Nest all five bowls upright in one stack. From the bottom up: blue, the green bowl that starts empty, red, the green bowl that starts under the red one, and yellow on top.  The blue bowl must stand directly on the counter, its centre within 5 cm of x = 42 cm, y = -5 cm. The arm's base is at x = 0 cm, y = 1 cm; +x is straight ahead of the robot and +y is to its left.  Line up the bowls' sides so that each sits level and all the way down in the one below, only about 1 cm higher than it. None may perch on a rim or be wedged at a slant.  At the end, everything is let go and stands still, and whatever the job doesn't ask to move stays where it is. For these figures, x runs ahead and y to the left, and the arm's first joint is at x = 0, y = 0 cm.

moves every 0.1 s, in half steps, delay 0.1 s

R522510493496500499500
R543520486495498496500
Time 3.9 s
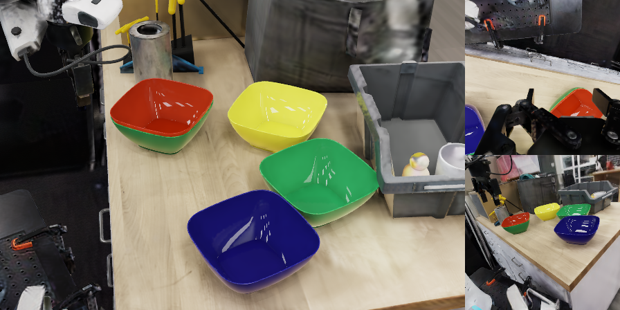C537 R430648494492598516459482589088e335573420

R586538473486498493489
R620550460479496488489
R649562451469492485480
R669564447463490485489
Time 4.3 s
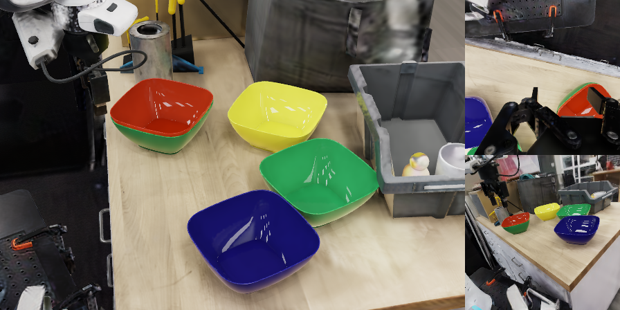C537 R442654490498600509458491590076e342569425

R679566449459490483476
R683566450455488482486
R682570452455488482475
R682572454455490482484
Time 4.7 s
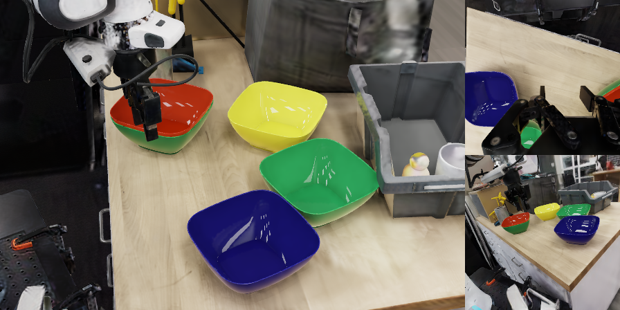C537 R467664481509599488453514587050e359561437

R667572459461494484485
R653572463469494487493
R621564470478496490493
R596556474486498493500
